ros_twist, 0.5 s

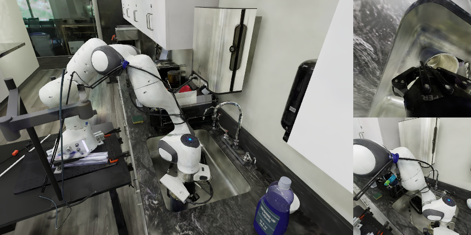R 380 -471 -66, 0 0 -100, -30 95 0, 6. Camera 92 -971 706, 37 78 -50, 91 -42 1

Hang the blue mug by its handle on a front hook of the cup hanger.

twist: {linear: {x: -0.002, y: 0.000, z: 0.027}, angular: {x: 0.00, y: 0.00, z: 0.00}}
gripper: {position: 0.000}
